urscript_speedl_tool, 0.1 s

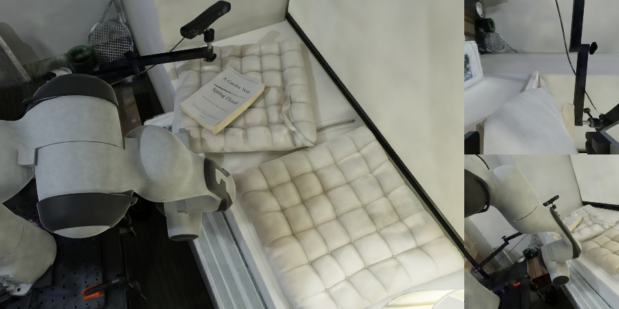R -134 908 592, -7 5 100, -1 -100 5, 78. Camera 938, 0 85 52, 100 0 0

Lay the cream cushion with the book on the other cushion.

speedl(in_tool([0.000, 0.000, 0.000, 0.00, 0.00, 0.00]), a=5)
rq_move(4)
